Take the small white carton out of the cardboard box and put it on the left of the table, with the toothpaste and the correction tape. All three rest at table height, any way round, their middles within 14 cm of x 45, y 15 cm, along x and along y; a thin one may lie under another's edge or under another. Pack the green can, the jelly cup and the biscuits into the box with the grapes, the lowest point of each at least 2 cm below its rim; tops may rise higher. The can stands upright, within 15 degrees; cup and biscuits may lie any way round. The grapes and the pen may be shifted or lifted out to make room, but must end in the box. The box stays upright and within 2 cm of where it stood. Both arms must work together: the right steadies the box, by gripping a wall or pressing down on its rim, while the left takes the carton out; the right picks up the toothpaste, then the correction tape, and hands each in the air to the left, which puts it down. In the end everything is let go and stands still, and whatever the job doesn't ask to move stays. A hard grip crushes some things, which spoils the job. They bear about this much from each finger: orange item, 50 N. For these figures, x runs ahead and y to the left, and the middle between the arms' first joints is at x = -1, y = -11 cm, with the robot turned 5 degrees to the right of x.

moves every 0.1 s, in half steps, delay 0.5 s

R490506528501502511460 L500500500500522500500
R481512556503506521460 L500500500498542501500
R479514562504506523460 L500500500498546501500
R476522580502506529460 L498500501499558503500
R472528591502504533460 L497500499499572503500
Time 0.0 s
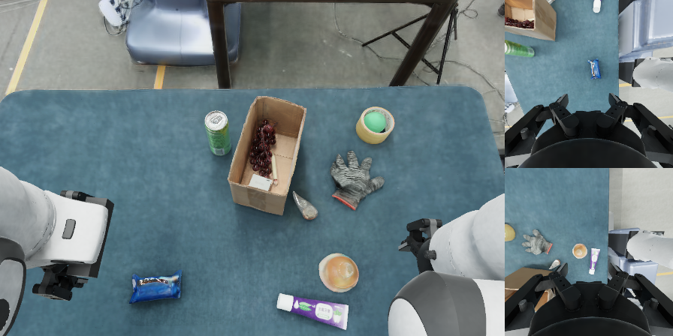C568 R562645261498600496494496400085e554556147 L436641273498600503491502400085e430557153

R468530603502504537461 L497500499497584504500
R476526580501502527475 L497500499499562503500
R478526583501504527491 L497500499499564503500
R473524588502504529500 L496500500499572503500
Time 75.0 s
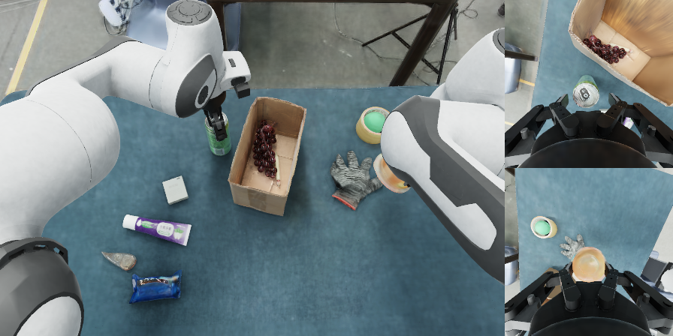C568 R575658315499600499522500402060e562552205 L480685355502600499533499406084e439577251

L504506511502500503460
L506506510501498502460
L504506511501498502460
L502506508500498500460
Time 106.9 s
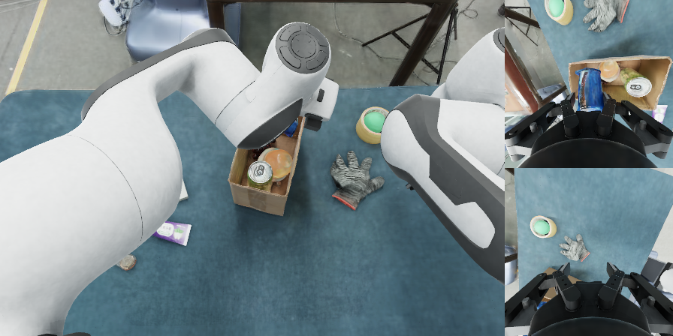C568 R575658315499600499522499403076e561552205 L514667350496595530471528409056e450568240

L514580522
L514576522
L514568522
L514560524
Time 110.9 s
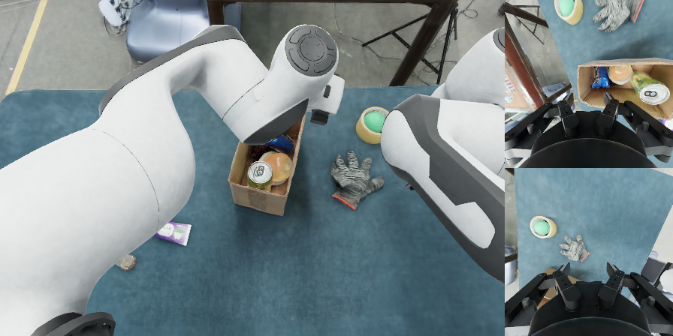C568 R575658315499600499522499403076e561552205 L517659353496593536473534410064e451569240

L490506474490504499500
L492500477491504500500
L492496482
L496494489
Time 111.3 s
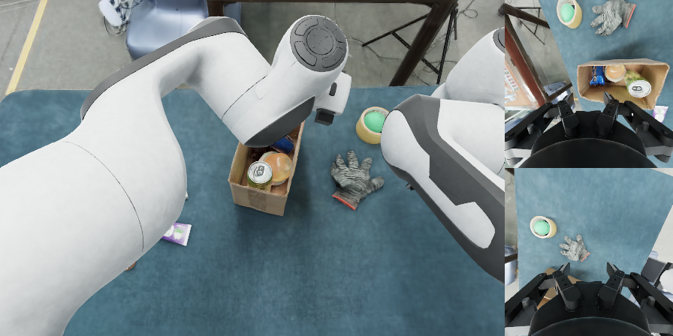C568 R575658315499600499522499403076e561552205 L517656350495593536473533410064e450566236

L499494494
hold
hold
L501504502
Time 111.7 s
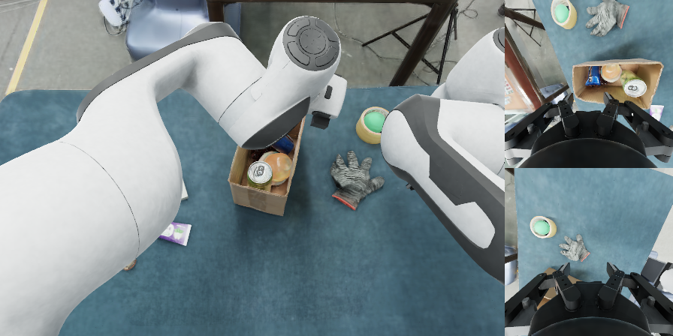C568 R575658315499600499522499403076e561552205 L516658347497595532471529409064e450565236

L502504503
L502502503
L502502503
L502502503
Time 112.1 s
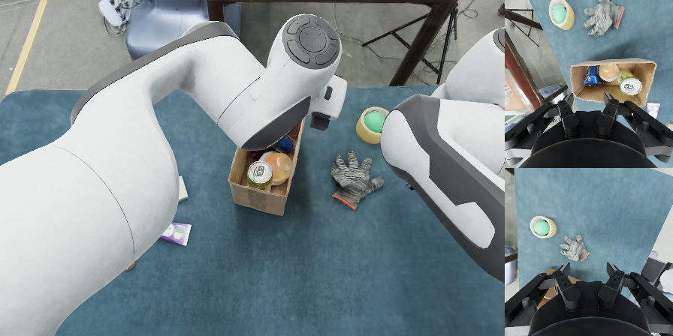C568 R575658315499600499522499403076e561552205 L515657346496595531471529409064e449564235

L502502503
L502502503
L502502503
L502502503
L502502503
L502502503
L502502503
L502502503
L502502503
L502502503
L502502503
L502502503
L502502503
L502500503
L502500503
L502498503
L504498503
hold
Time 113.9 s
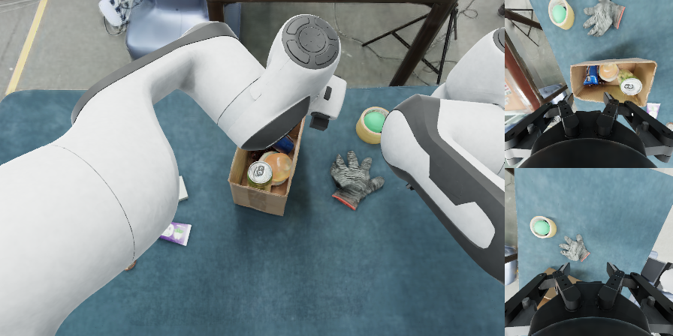C568 R575658315499600499522499403076e561552205 L515657346496595531471529409064e449565235

done
